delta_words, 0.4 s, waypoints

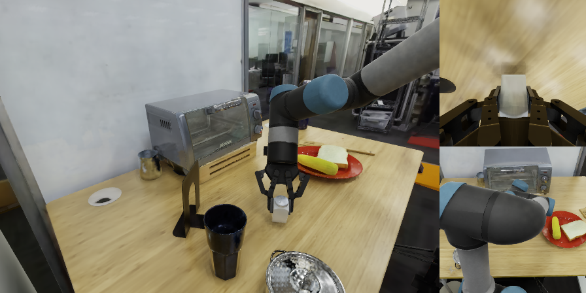R 145 353 424, -9 86 -51, 98 -1 -18, 32. Camera 401, -1 41 91, 100 2 0

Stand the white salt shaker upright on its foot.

R down 8 away 2 tipnear 13 tipleft 3 close 17
